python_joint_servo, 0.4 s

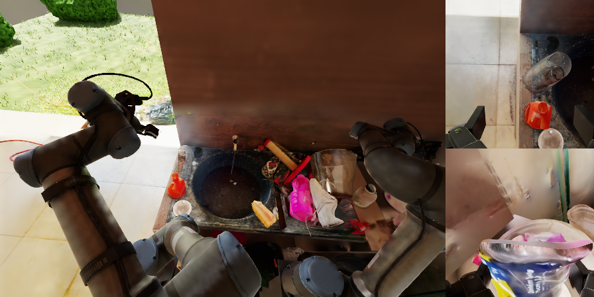R joints -117 -121 -81 -73 36 -246, 444 -910 230, -41 -70 -58, -72 64 -27, 76. L joints -44 -54 -110 -85 69 40, 378 365 421, 48 -2 -88, 1 -100 3, 87. Camera -121 25 931, 67 4 -74, 8 -100 2
right.servo_j([-2.037, -2.110, -1.407, -1.282, 0.625, -4.288])
right.gripper.move(0.076)
left.servo_j([-0.772, -0.949, -1.926, -1.481, 1.209, 0.701])
left.gripper.move(0.087)

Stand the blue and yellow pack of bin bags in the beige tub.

right.servo_j([-2.052, -2.145, -1.467, -1.149, 0.650, -4.316])
right.gripper.move(0.036)
left.gripper.move(0.088)
